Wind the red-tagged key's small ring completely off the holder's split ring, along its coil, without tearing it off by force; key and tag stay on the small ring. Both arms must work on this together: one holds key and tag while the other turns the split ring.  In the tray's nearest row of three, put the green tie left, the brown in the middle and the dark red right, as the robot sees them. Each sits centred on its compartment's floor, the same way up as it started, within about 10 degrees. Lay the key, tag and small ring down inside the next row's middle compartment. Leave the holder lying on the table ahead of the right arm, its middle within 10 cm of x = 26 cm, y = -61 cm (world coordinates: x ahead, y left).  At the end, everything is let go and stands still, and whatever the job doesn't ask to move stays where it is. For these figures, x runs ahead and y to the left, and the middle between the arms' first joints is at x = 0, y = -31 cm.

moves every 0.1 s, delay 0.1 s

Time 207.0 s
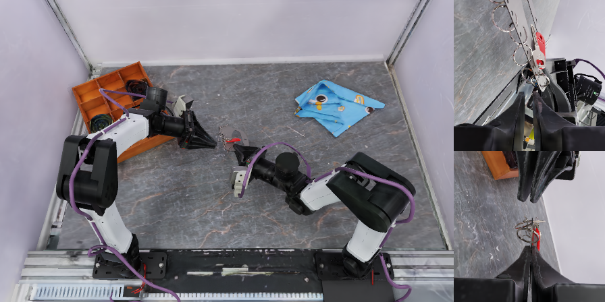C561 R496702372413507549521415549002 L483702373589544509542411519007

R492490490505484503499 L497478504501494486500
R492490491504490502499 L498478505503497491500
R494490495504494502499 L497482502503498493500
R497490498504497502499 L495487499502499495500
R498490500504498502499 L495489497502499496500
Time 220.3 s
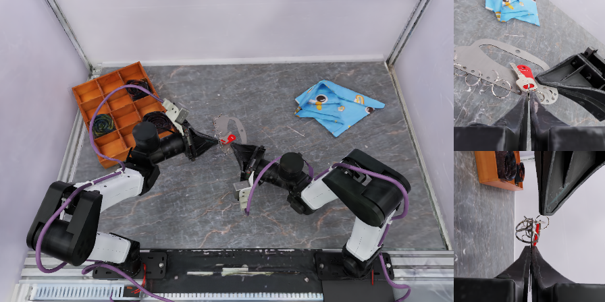C561 R495699370409503541504402517002 L485693373587511549549460422001

L500503499
L500502499
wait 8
L500502500
L501503500
L501503500
L501503500
L502503500499501500514
L502504500499501500506
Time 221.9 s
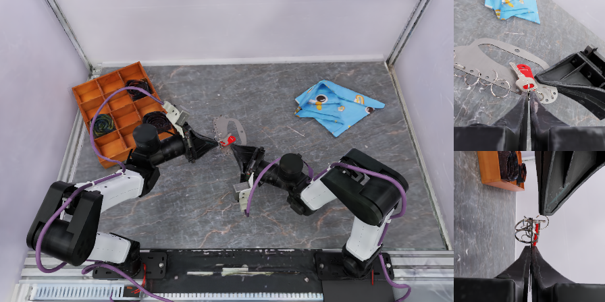C561 R495699369409504540503401517002 L485694372587511549549461422002

L503503500
R500504500 L503498502
R500506500497500498499 L503493503
R500507500497500498499 L503493504
R500507500497500498499 L503492504
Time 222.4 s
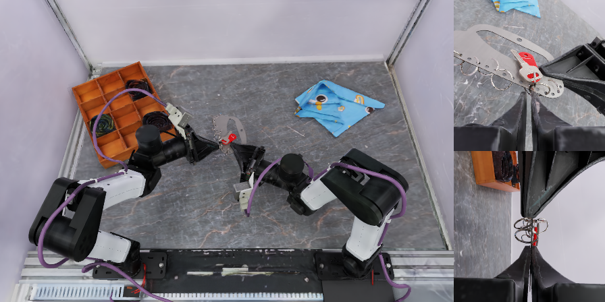C561 R495698369409501540505401515002 L485697372587513548549459423004

R500506500 L503490504503500498500
R500505500 L502489504503499498500
R500503500 L501489504503499498500
L501488504504499498500
L501489504504500498500
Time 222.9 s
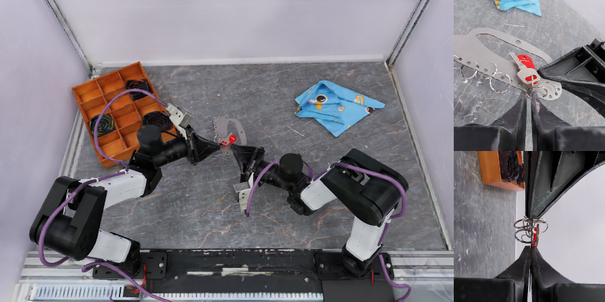C561 R495700369409504540503402517002 L485698372587514548549458423004

R500498500 L501489504504500498500
R500497500 L501489503503500498500
R500497500 L501490503503500498500
R500497500 L501491503
R500497500 L501492503
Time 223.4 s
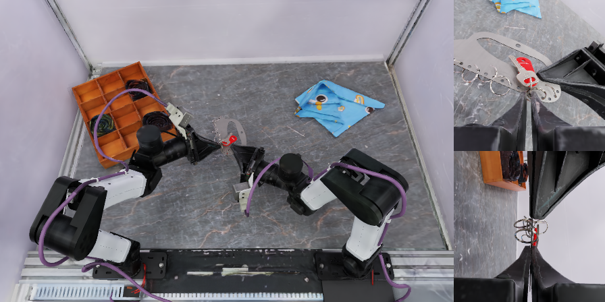C561 R495700369409505540503402517002 L486697372587513548549459423004

R500497500 L501493502
R500497500 L501495502
R500498500 L500497501
R500498500 L500497501
hold
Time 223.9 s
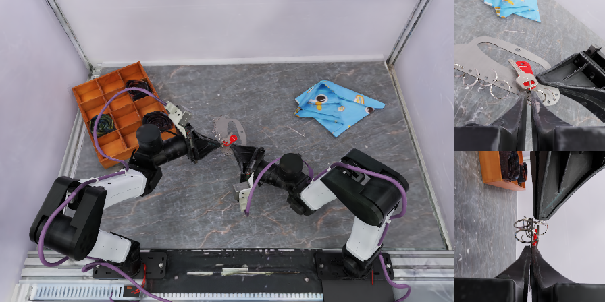C561 R495700369409504541503402517002 L486696373587511549549460423004

hold
hold
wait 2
L500500499500500501505
L500500499500500501505
L500499498
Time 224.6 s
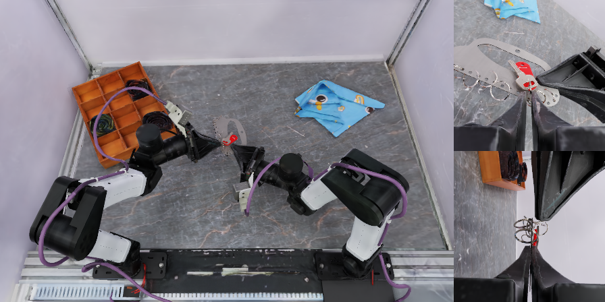C561 R495700369409504541503402518002 L486695373587511549549460422006

L500501498
L502503498
L503504499
L504505500
L505506501
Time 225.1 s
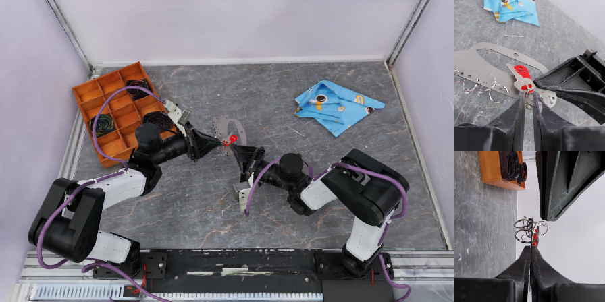C561 R495700369409504541503402518002 L486693373587510548548461422007

L504507501
L502509500497500501500
L501510500497499501500
L501510500497499502500
L501511501497499502500
L501510500497499502500
